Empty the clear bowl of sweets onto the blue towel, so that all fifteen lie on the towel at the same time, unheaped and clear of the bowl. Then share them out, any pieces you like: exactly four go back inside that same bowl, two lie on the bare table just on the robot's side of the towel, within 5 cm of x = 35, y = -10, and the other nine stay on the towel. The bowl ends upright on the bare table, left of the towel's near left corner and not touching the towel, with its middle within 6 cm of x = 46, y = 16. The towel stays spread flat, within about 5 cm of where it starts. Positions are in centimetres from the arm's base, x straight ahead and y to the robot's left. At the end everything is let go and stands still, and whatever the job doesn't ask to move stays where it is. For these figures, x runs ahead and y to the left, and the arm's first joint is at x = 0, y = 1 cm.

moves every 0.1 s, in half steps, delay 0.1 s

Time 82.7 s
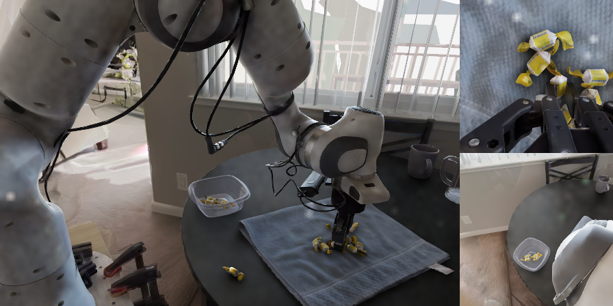C524 R571631400500600500554500584014e484495361

R495498498500500500486
R495498498500500500486
R495484498500500500486
R495468498
R492434495
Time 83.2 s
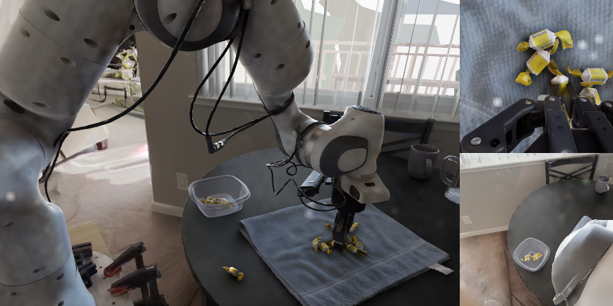C524 R572629400501600500554500584014e482493360

R486404492
R437414471500492504490
R390434453502484506490
R345468431502476506490
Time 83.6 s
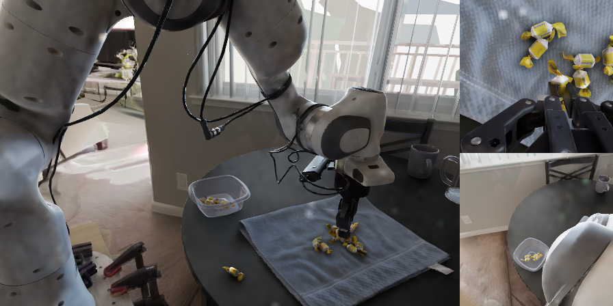C524 R566618396502600498551501586013e474486358

R323490418502472506490
R315500415503470503490
R315502415504468500490
R318500416504468499490
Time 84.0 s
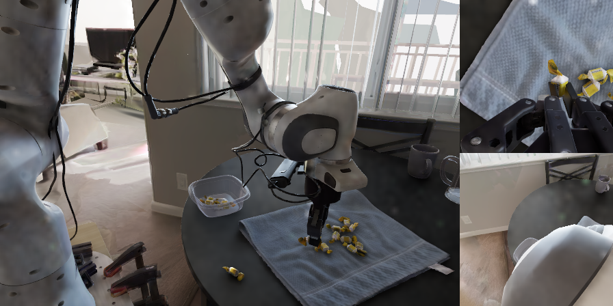C524 R545619386499600499541502591013e462476354

R321496414504468499490
R337508421501470497490
R354522428501472497490
R400540451500480496490
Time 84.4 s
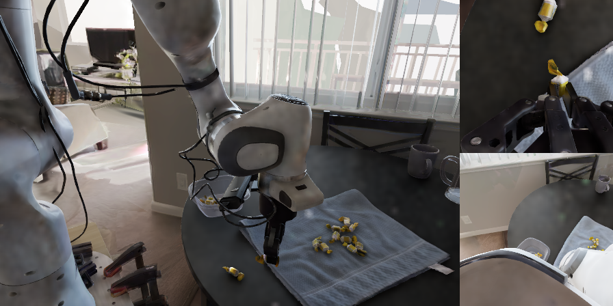C524 R520621374498600499528501596013e450470352

R439556470503486497490
R476556488503490497490
R498554494502494499490
R509540501
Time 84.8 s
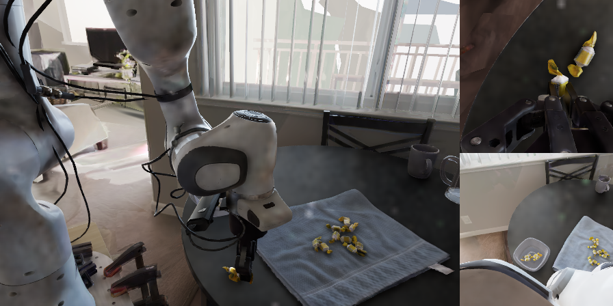C524 R511628369500600499523501597013e449469352

R511528506
R515518511
R518510512
R519508510
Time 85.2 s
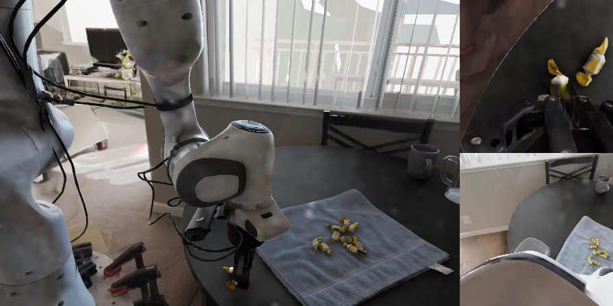C524 R510630369499600499523501597013e452470351

R519508510
R514508508
R508508505
R505506502
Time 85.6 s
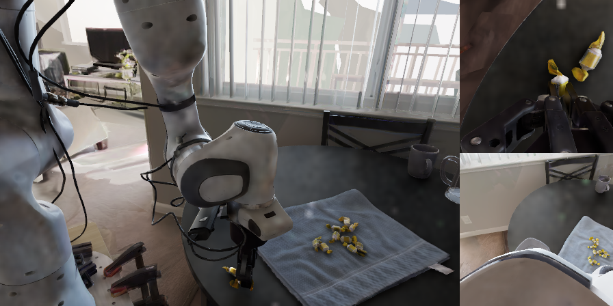C524 R512631370500600499522501598013e453471351

hold
hold
hold
hold
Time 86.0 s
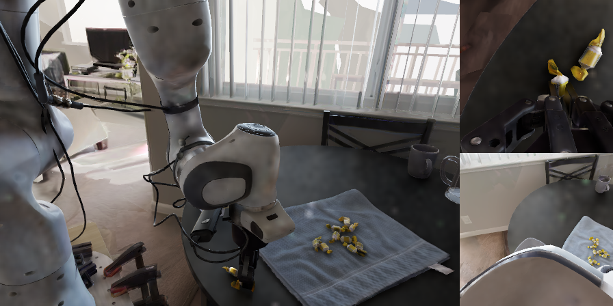C524 R513632370499600500522500597013e455472351

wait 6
R497496499499498498518
R497496499499498498518
R497496499500500500518
R496498500500500500510
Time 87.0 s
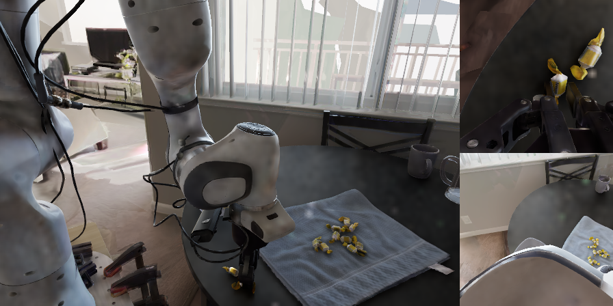C524 R513632370500600500521500598030e454471351

R495468498
R495440498
R495392498
R493356494
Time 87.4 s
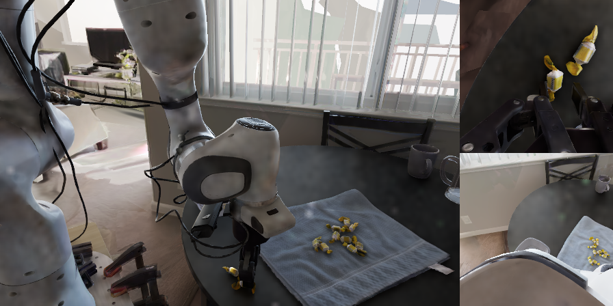C524 R514626371500600501523499597031e447469352

R490356491
R488370490
R484416493
R481458496
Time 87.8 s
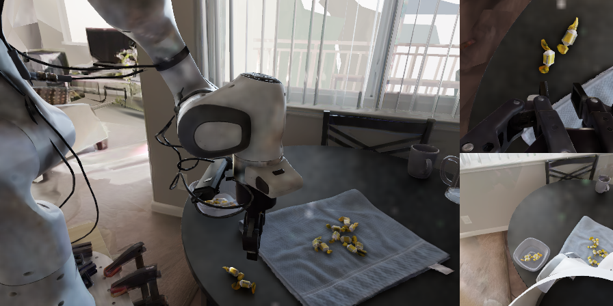C524 R515607370502600499523501597031e429465354

R484488502
R485502506502496506500
R488506507504496505500
R490504508504496505500
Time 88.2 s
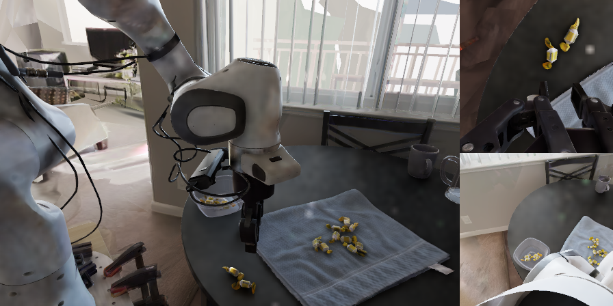C524 R513605369502600499523501597031e422465355

R494502507504496505500
R497502503
hold
R504500500
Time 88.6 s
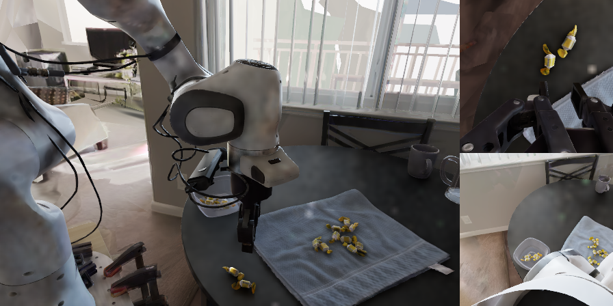C524 R512605370500600500521500598031e422465355

R504498500
R506498500
R506498500
R504500500
hold
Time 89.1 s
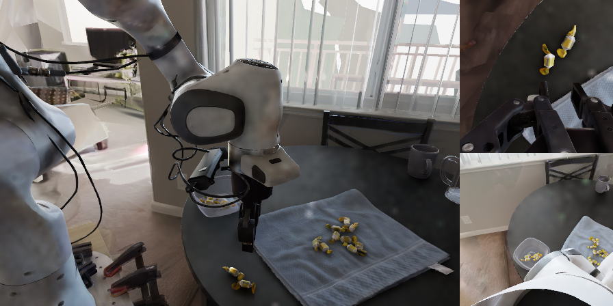C524 R512605370500600500521500598031e423465355

hold
hold
hold
hold
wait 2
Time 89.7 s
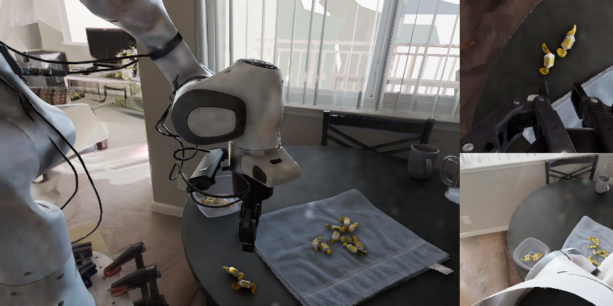C524 R512605370500600500521500598031e423465355

hold
hold
hold
hold
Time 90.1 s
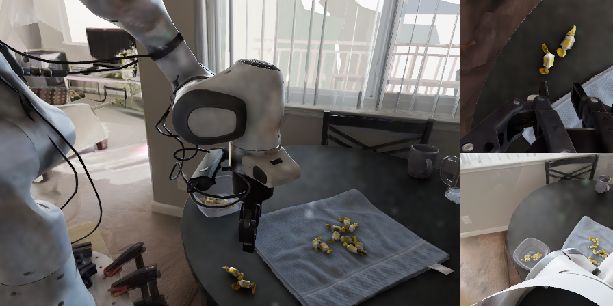C524 R512605370500600500521500598031e423465355

hold
hold
hold
hold
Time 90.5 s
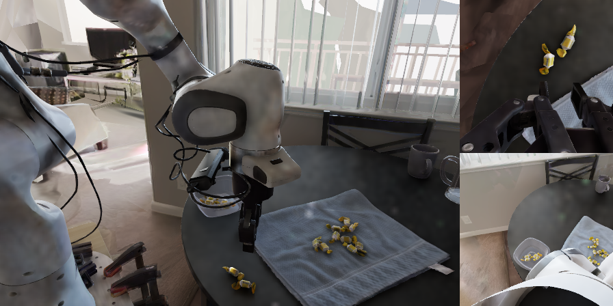C524 R512605370500600500521500598031e423465355

done
